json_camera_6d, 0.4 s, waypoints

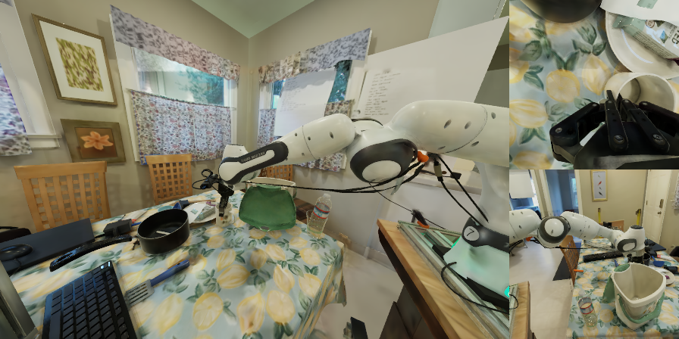R -161 217 697, -23 94 27, -1 -28 96, 6. Camera 477, 4 -96 -26
{"arm": {"position": [-0.161, 0.217, 0.697], "rotation": [-0.973, -0.216, -0.077, -0.014, -0.278, 0.960], "gripper": 0.006}}

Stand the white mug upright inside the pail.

{"arm": {"position": [-0.144, 0.061, 0.649], "rotation": [-0.956, -0.271, -0.115, -0.028, -0.305, 0.952], "gripper": 0.000}}
